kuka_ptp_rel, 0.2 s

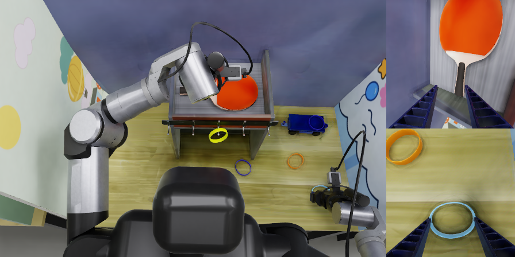R joints 24 -64 0 -97 -66 32 -95, 256 -510 16, 50 0 -86, 0 -100 0, 70. L joints -112 32 -55 -73 73 95 109, 500 -37 441, 48 -14 -87, -88 -9 -47, 46. Camera -24 -26 1255, 41 2 -91, 2 -100 -2

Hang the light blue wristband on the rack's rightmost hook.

R: PTP_REL {A1 4.84, A2 -0.90, A3 -3.64, A4 -4.93, A5 -0.53, A6 -1.62, A7 1.02}
R: GRIP(28.8)
L: GRIP(47.5)
